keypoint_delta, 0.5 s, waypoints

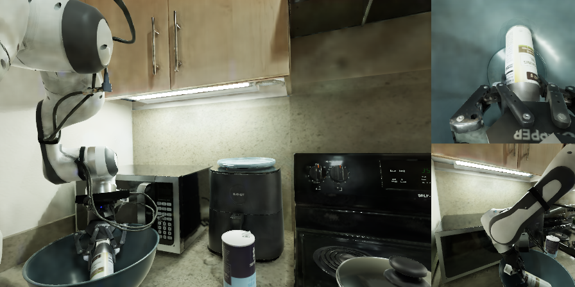R -315 326 564, 26 84 -48, -88 0 -47, 53. Camera 391, 0 1 100, 100 2 0

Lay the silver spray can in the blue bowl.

R501501499523501513475501488
